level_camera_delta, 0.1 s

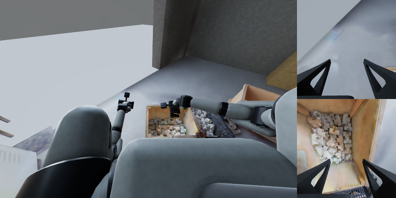R 188 582 401, -9 99 14, 5 -14 99, 89. L -213 618 530, -11 65 75, 98 21 -3, 89. Base. Camera 867, 0 72 69, 100 0 0

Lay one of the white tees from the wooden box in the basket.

R500514500 L500514500 B500500500
